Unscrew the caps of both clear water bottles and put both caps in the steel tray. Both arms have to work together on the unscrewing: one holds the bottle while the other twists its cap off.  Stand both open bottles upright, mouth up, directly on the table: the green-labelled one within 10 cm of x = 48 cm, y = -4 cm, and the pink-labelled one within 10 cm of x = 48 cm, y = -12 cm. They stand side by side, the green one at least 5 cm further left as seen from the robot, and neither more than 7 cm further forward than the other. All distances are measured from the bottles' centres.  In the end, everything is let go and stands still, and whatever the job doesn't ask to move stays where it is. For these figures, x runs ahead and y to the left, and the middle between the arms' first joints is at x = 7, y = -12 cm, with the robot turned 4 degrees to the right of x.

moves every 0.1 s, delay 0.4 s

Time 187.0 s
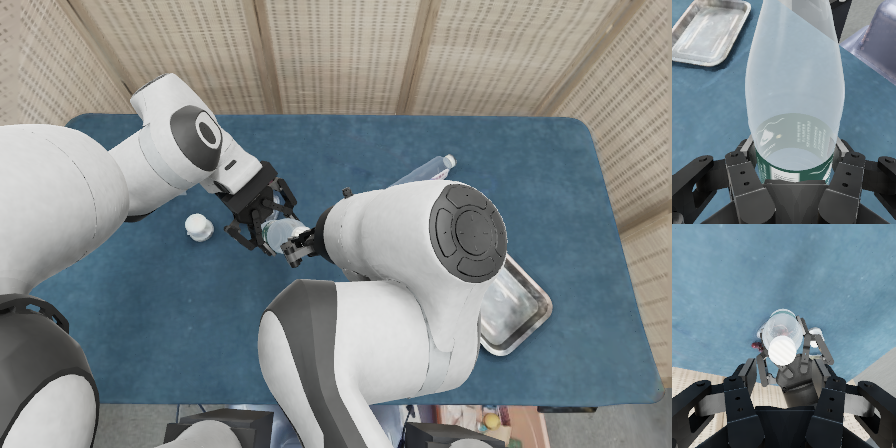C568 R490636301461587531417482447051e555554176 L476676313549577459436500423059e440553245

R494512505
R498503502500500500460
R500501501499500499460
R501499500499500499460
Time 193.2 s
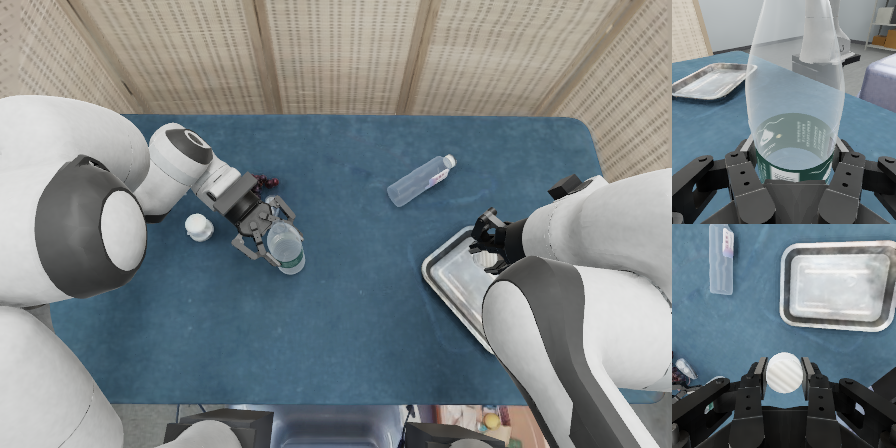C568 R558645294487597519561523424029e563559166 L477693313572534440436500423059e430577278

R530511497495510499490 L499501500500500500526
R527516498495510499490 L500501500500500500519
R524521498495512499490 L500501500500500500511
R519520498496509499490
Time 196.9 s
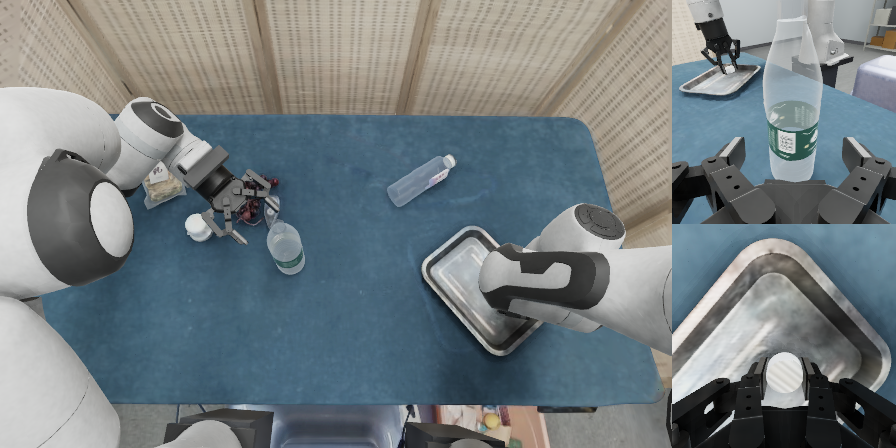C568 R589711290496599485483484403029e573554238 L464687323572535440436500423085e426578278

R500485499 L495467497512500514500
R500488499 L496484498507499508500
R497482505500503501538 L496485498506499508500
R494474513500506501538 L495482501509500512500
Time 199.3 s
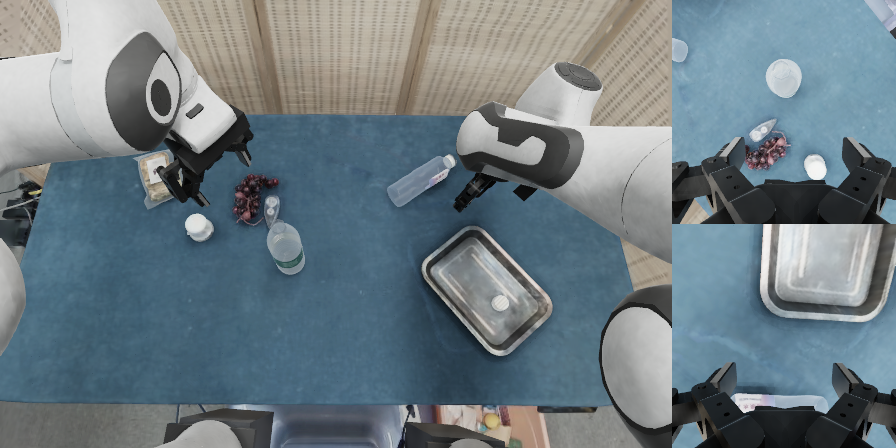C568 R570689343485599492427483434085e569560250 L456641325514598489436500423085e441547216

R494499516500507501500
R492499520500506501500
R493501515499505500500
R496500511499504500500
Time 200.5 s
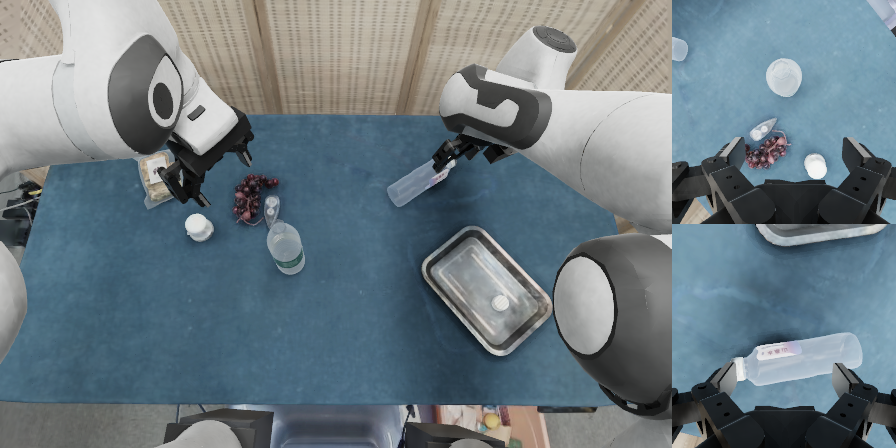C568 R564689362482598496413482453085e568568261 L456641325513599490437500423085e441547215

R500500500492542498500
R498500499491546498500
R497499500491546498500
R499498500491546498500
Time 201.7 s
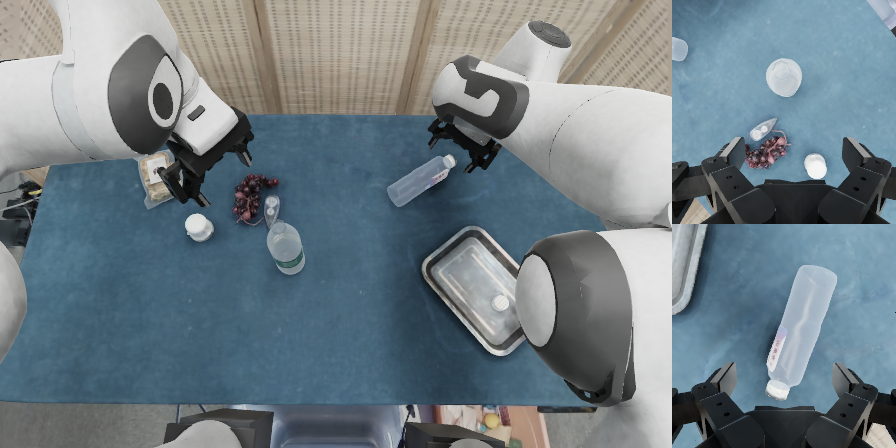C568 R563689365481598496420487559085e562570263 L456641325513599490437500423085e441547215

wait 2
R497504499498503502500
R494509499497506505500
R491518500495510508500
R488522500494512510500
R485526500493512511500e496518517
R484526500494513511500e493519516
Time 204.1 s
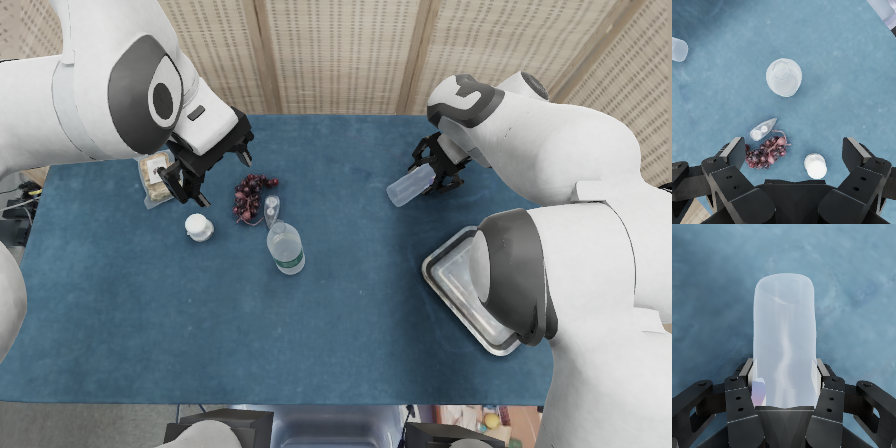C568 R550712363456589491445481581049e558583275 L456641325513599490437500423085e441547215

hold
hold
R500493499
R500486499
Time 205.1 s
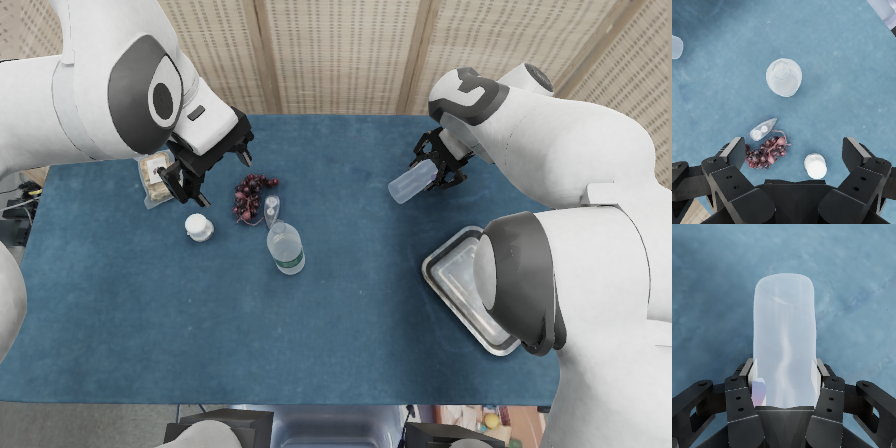C568 R550705363457590492442479579049e558579271 L456641325513599490437500423085e441547215

R489484488511486499490
R487484487510485498490
R486486486510485498490
R487487486511486498490
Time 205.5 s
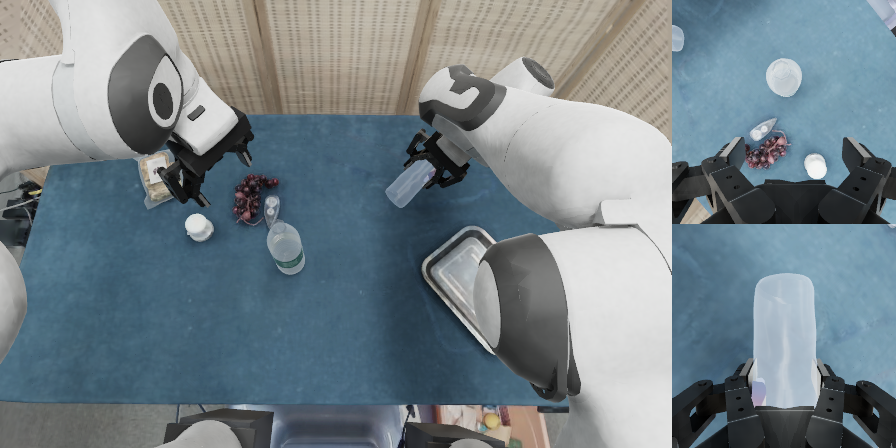C568 R546697359461592497428471563049e554571264 L456641325513599490437500423085e441547215

R487488485511486499490
R486488486511486499490
R485489487510486499490
R485490486511486499490
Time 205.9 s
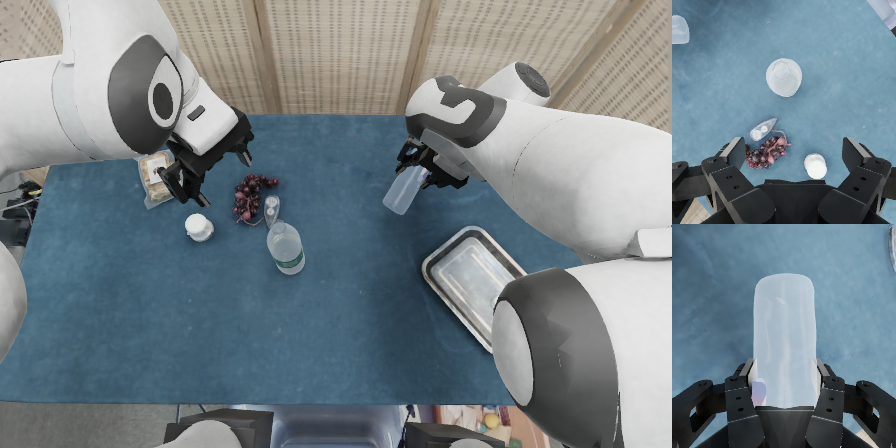C568 R540690354464593503415466540049e554564255 L456641325513599490437500423085e441547215

R484490485511485499490
R484490485511485499490
R484492484510486499490
R484493485511486499490
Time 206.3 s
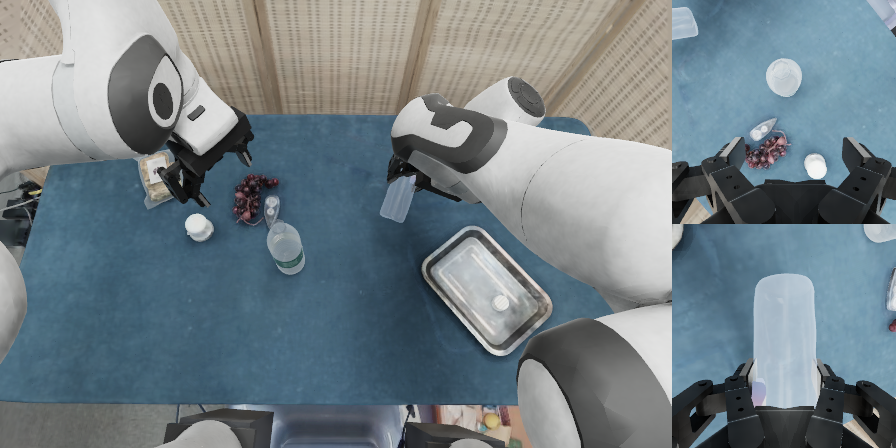C568 R535686348465593510408464514049e555558247 L456641325513599490437500423085e441547215

R484494484511486499490
R484494485511486499490
R484494484511485499490 L505499501499500499466
R484495484511486499490 L511497503498500498466
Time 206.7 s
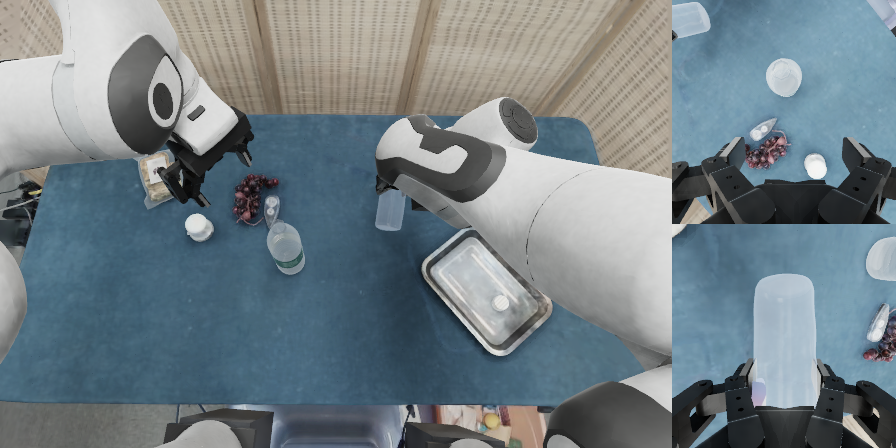C568 R528682342464592516407466487049e555554239 L456641325513599490437500423085e441547215

R483496485510487500490 L524495506496500495470
R484497486510487499490 L533494510495500493479
R490498492506491500490 L525496508496500494488
R490498492506492500490 L524496507496500494500
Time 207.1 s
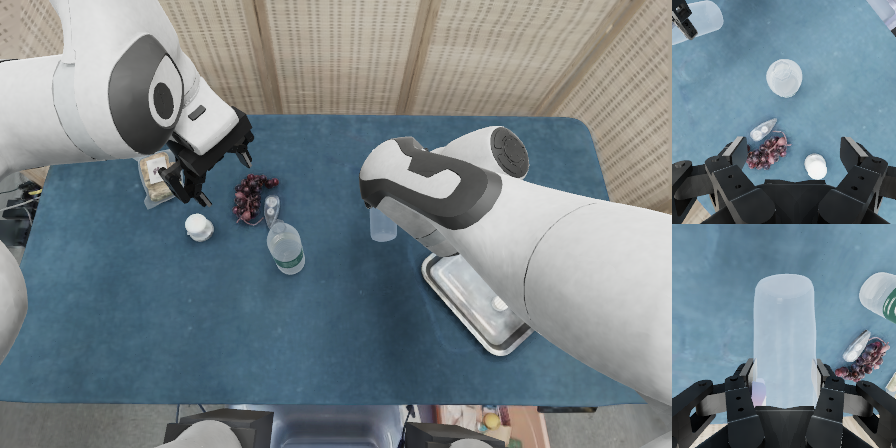C568 R522680335463590523412473462049e555552233 L457641325514598489437501423077e441547216

R488497490507490500490 L528495506496500493500
R488498489507491500490 L530495508496501494500
R488498488508490499490 L530503506495501494500
R488498490508489499490 L528508502495500492500
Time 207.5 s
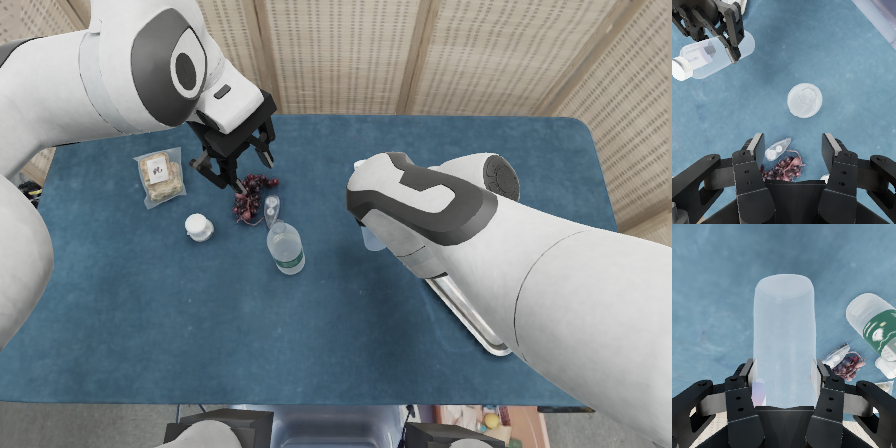C568 R516679330460588527419480444049e555551229 L468639327522596484437501423051e441548222

R488498491507492500490 L524509501496500493500
R490498492505494500490 L518508501497500495500
R492498494505494500490 L514507500498500496500
R492498494504494500490 L513509499498500497500
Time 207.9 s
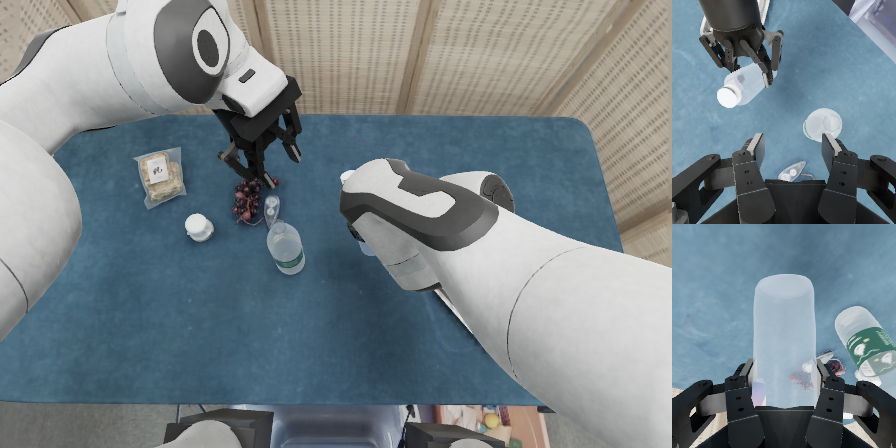C568 R512679326457585530429489431049e554550227 L480639329531593478437503423051e442548228

R493498496504496501490 L511508500498500497500
R494499497503497501490 L509505500
R495499497502497500490 L507504501
R495498497502497500490 L507504501499500498500
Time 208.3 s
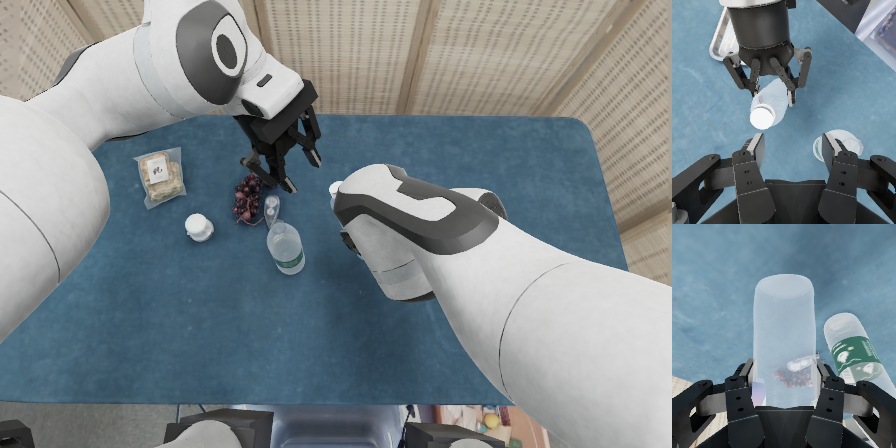C568 R508679322455584532436495423049e554550225 L487642329537589474437503422051e442549233

R495498497502497500490 L508505500
R496498498502497501490 L506506500499500498500
R496498498502498501490 L505504500
R496498499 L504501500
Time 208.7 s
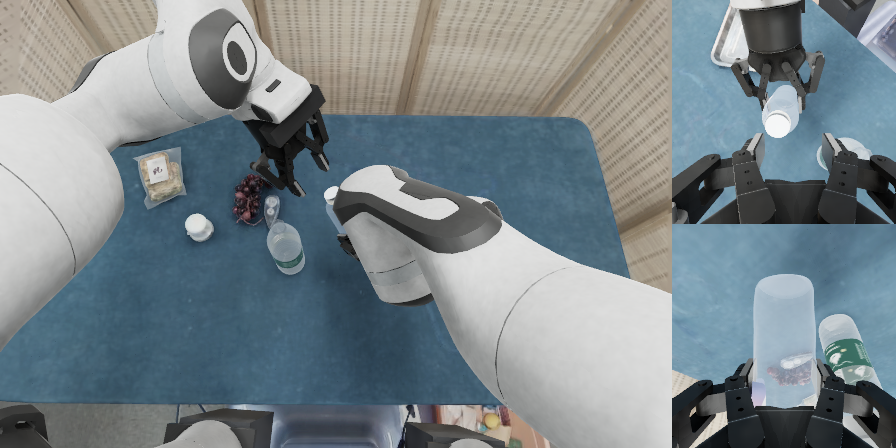C568 R507679321454582533440498420049e554550225 L490644329539588473437504422051e443550234

R497498500 L502500501
R498499500
R498499501
R498499501
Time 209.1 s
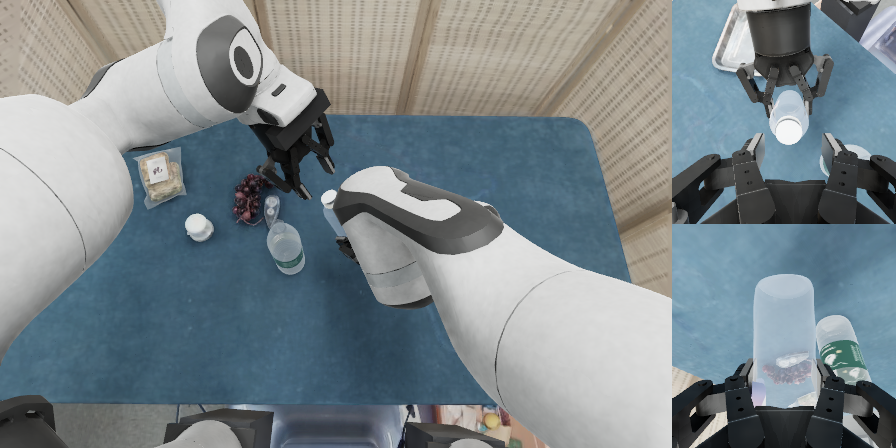C568 R506679320453582533443500418049e554550224 L492646328540587472437504422051e443550235

R498498501
hold
hold
hold
hold
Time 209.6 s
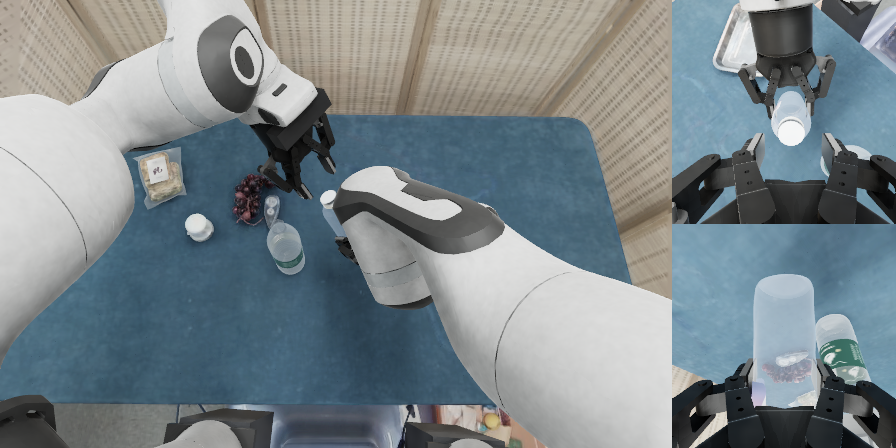C568 R505678320453581533443500418049e554550224 L493646328541587472437504422051e443550236

L502508499
L504515497499500499500
L508523495
L510524494
L509517495
L506512496
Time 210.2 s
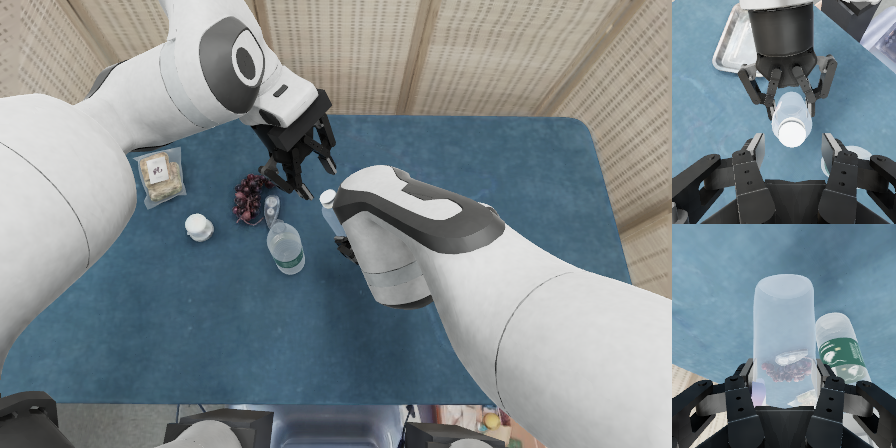C568 R505678320452581533443500418049e554550224 L493648328541587471437504422051e443550236

L501504499501500500460
L500502500501500500460
L501500500500500500460
L501500499500500500461
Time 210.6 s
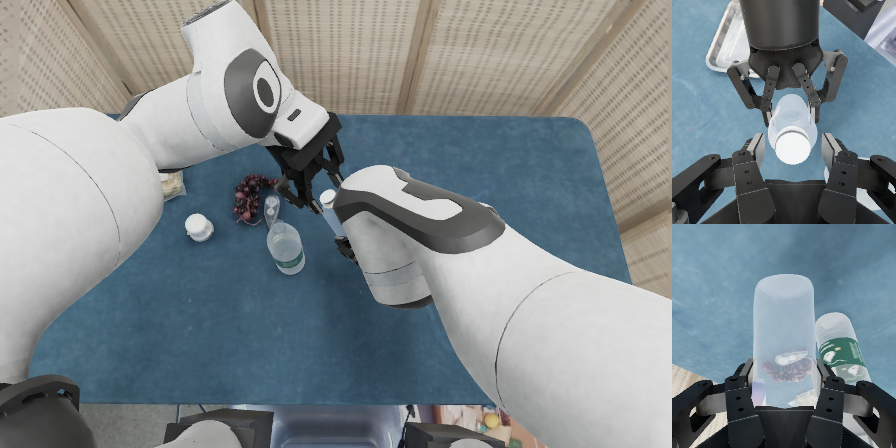C568 R505678320452581533443500418049e554550224 L497656326541586471437504422051e444551238

L501500499500500500469
L500500499500500500469
L500500499500500500469
hold
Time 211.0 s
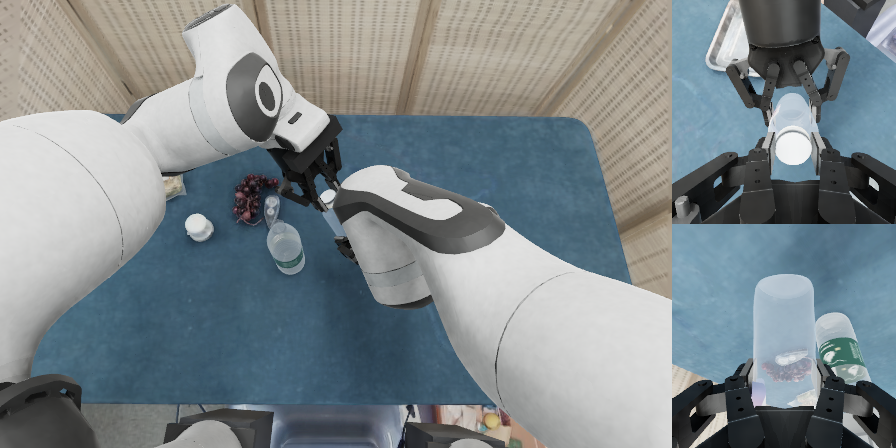C568 R505678320452581533443500418049e554550224 L497657326541586471437504422031e444551239

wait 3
L500499500490480507490
L500499500481461513490
L500499500487474509490
L500499500487473510490
L500499500481461514490
L500499500487474509490
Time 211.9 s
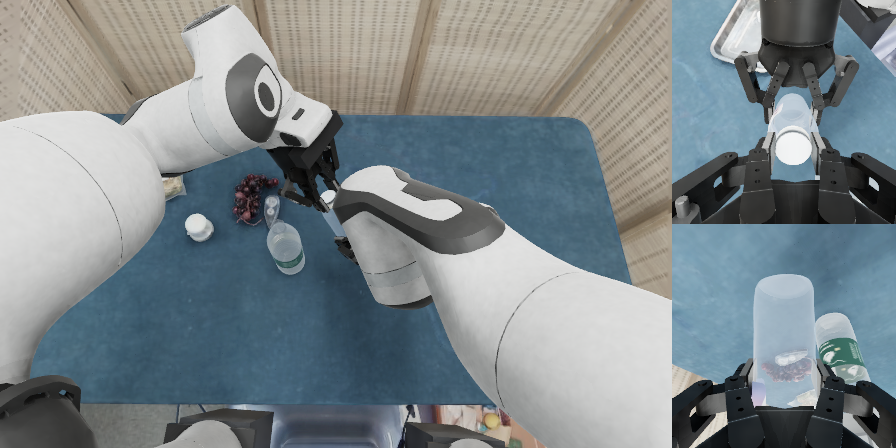C568 R505678320452581533443500418049e554550224 L497657326542586471455492411031e444551238

L499499500486472510490
L499498500481460513490
L499499500487473510490
L500498500486473510490
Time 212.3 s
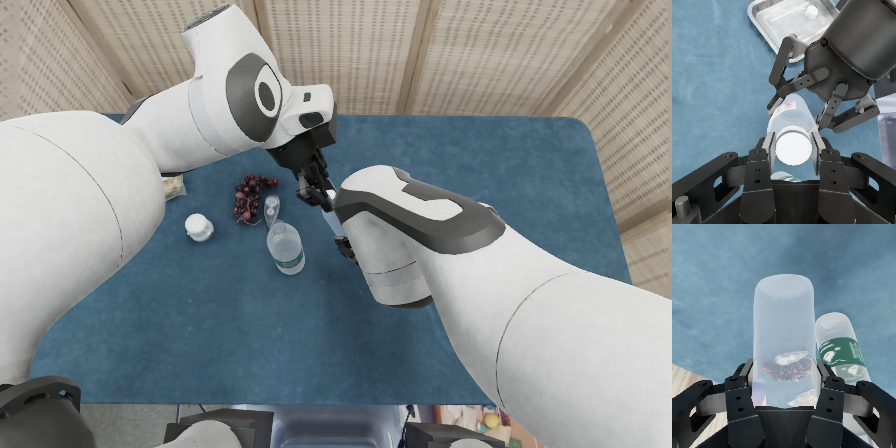C568 R505678320452581533443500418049e554550224 L497657326541586471502468405031e444551238

L500499500481461513490
L500499500487474509490
L500499500487473510490
L499499500481461513490
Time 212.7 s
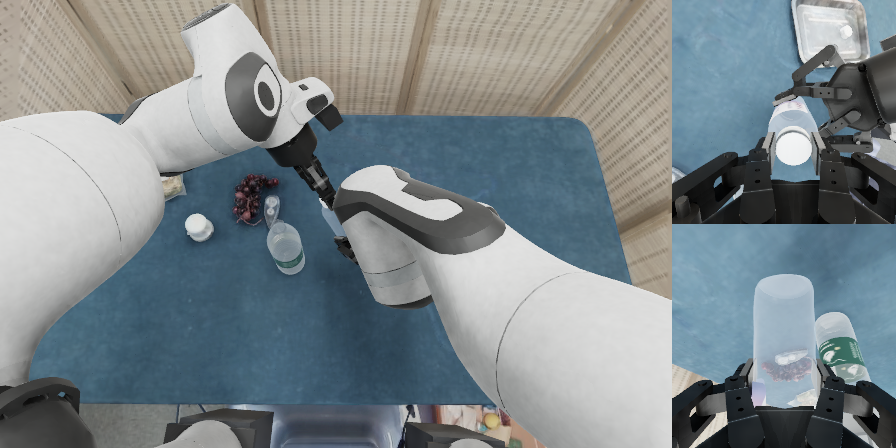C568 R505678320452581533443500418049e554550224 L497657326541586471541454421031e444551238

L500500499487474509490
L500500499486474509490
L500500499480461513490
L500500499487475509490
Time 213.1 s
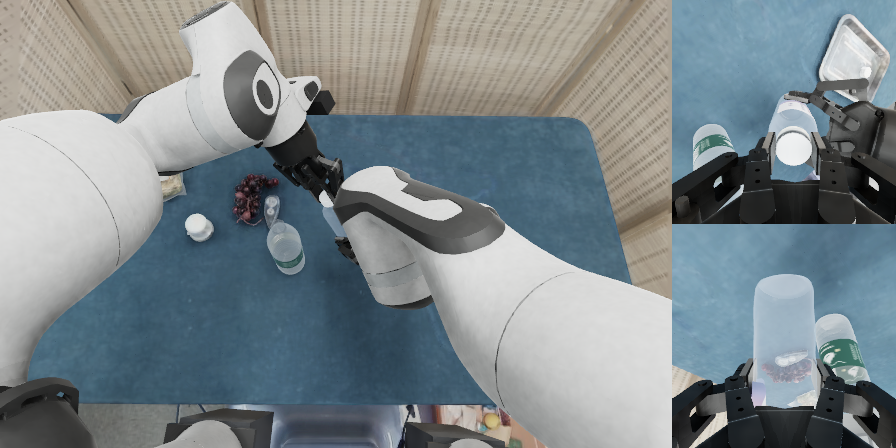C568 R505678320452581533443500418049e554550224 L496656326542586472583451472031e444551238

L500498500497494503490
L498495501
L496491502
R500502498 L494487503
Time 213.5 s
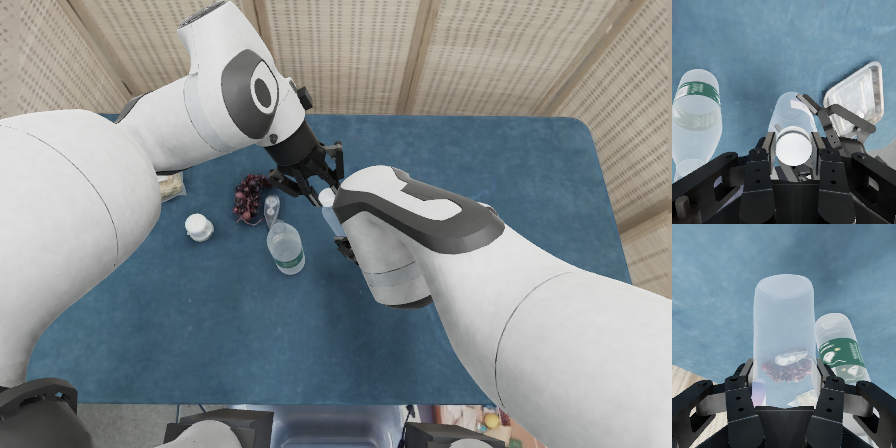C568 R505678320452581533443500418049e554550224 L496656326542586471590464523031e444551238

R501503498 L491482505
R500502499 L489479508
L491487506
L496497502
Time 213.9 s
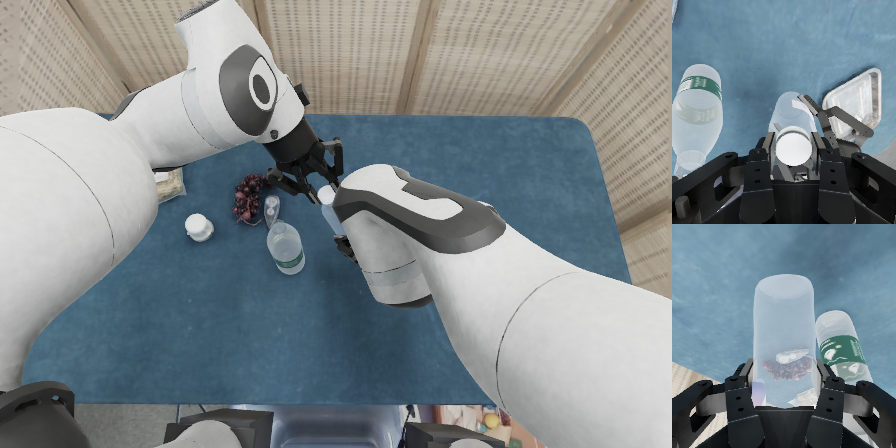C568 R505678320452581534443500418049e554550224 L496654327542586472590465527031e444550237

L499503500
L499501502
L499500503
L499500503
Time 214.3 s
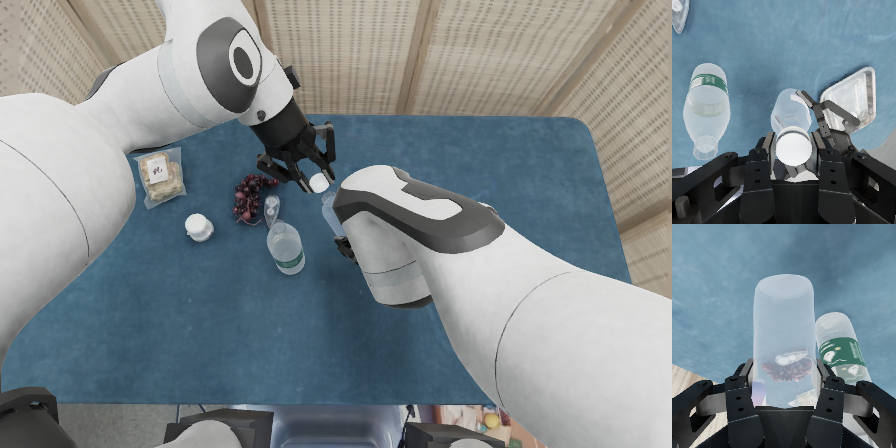C568 R505678320452581533443500418049e554550224 L493647328542586471590465527031e443550236

L499501502
hold
hold
hold
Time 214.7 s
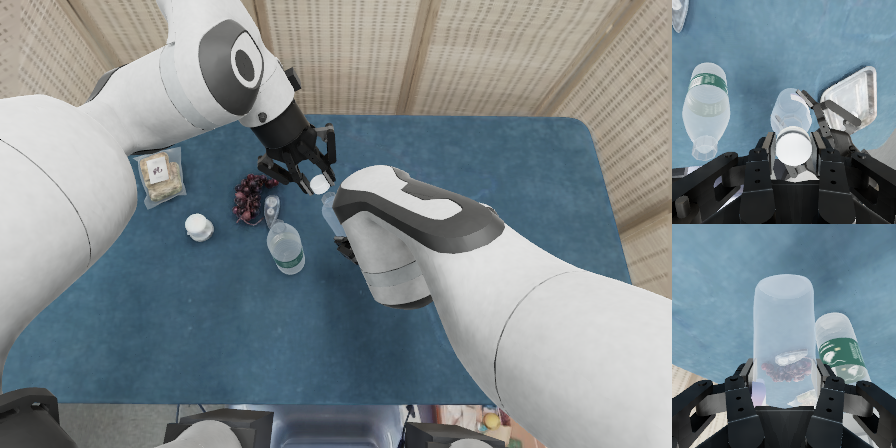C568 R505678320452581533443500418049e554550224 L493648328542586471590466526031e443550236

R500502500502500502490
R500505500503500504490
R500512501507500510490
R500516502509499514490
R501519503512500517490
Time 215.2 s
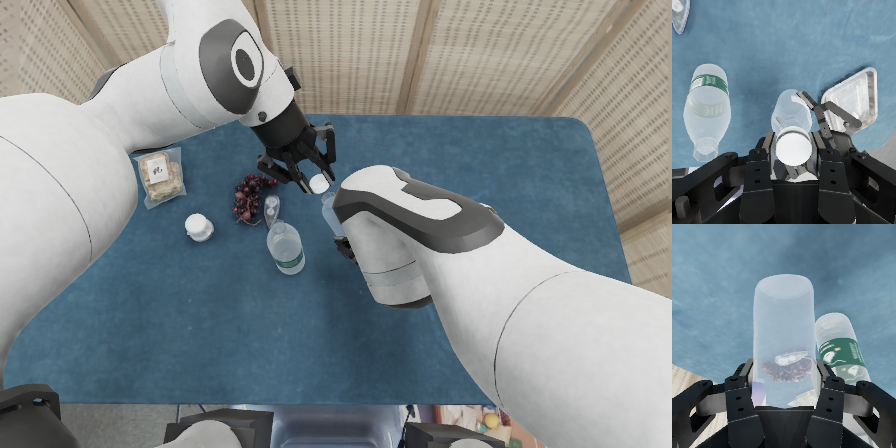C568 R505678320452581534443500418049e554550225 L493648328541586471590466526031e443550237

R502520502512500516490
R500518500511500516490
R499517500511500516490
R500515500509500512490
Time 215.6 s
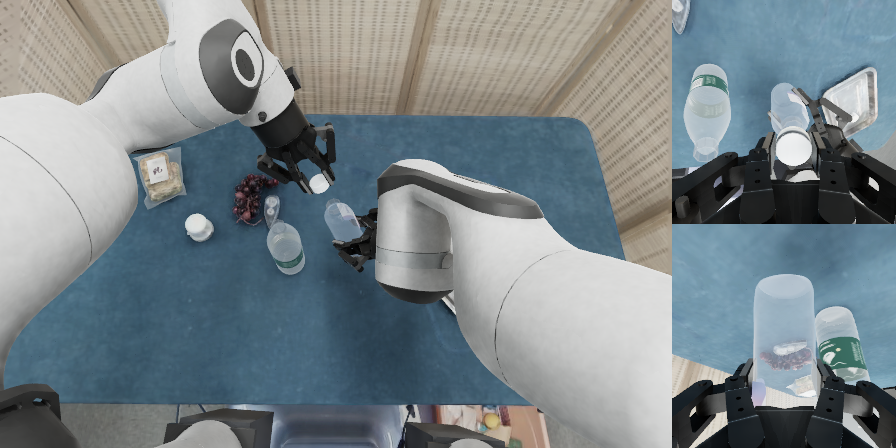C568 R505683320441569541443500418049e553551230 L493648328541586471590466526031e443550237

R501514500506500508490
R499509500502499504490
R499507501
R500505501
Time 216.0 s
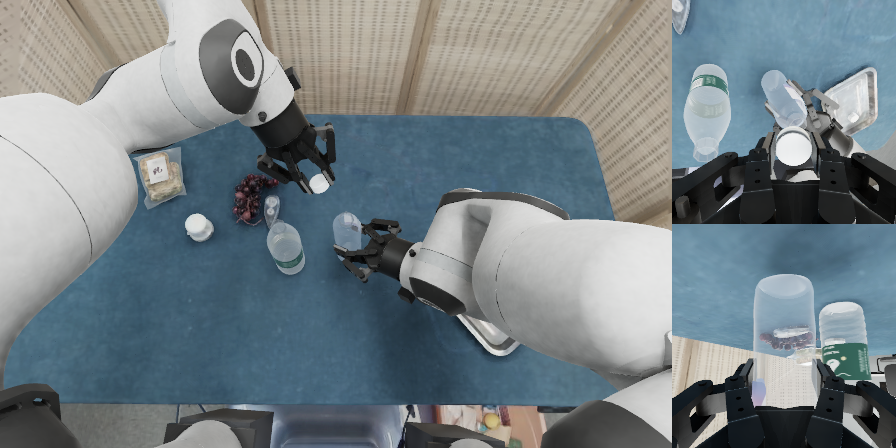C568 R505691320428547551443500418049e553555241 L493648328541586471590466526031e443550237

R499502501
hold
hold
R500500500500500500536
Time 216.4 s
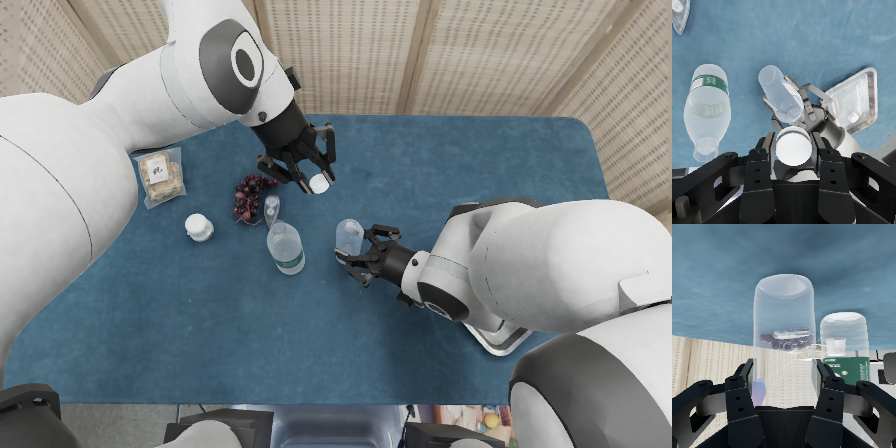C568 R505696320425542552443500418049e553559248 L493648328541586471590466526031e443550237

R500500500500500500536
R500500500500500500536
R500500499500500500527
R500500499500500500518
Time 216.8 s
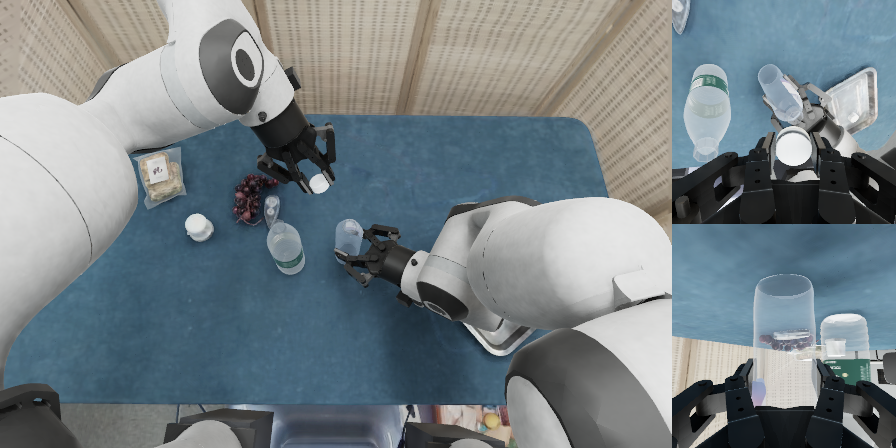C568 R505696320425542552443500418049e552559248 L493648328541586471590466526031e443550237

R500500499500500500509
R505497496 L506503498
R510494493 L512506496501500502490
R519489487 L523511493502500503490
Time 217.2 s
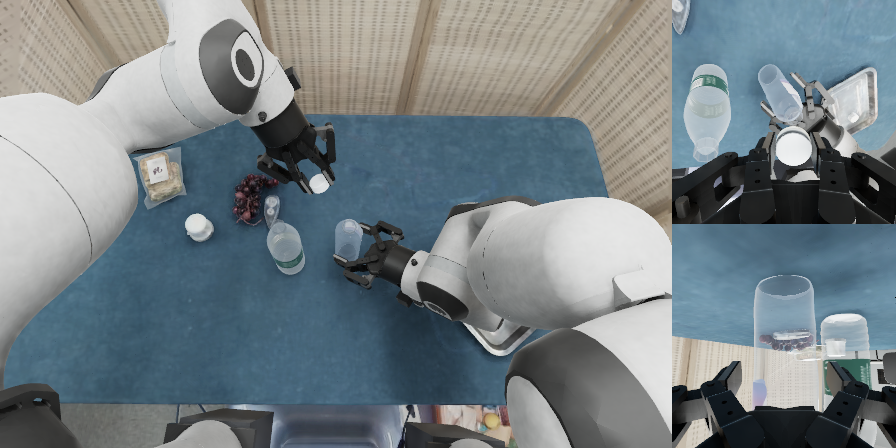C568 R505696320425542552443500418080e553559248 L493648328541586471590466526031e443550237

R524485484 L530514491503500504490
R522486484 L527513491502500504490
R522487485 L525514492503500504490
R525488486 L526514493503500504490
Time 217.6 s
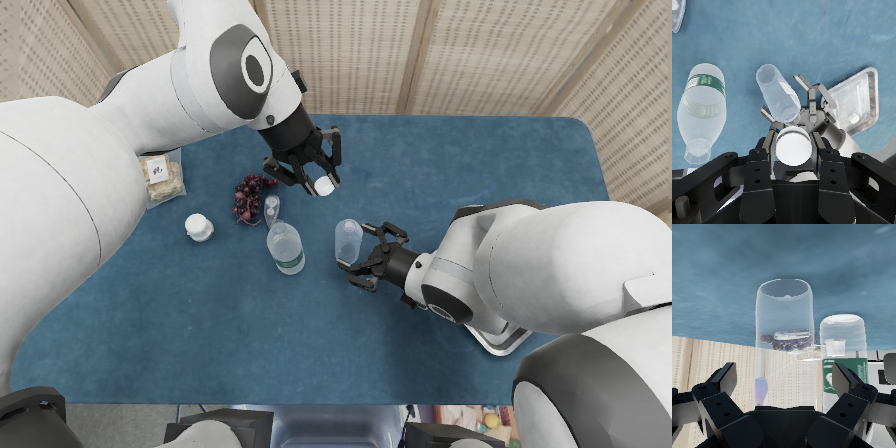C568 R507695318426542552443500418085e554558246 L496649328540587472591467526031e444550237

R530487486 L530516491503500504490
R532486487 L530515491503500504490
R531488488 L527515493503499504490
R533489490 L526515492503499504490
